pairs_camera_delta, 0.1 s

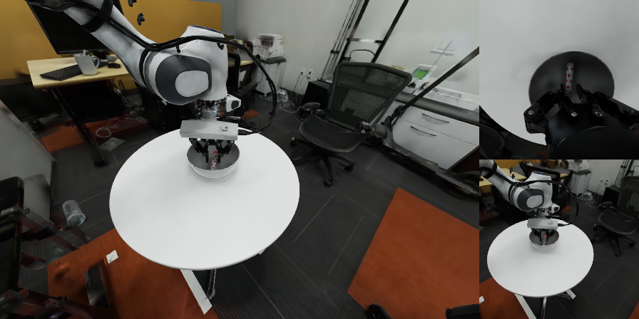R -88 -2 553, -6 75 66, -100 -5 -4, 35. Camera 415, 6 -74 -67

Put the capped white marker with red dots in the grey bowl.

position x=+1 y=-5 z=-4 rotation rx=+0.4 ry=-0.1 rz=+0.2 grip=+9
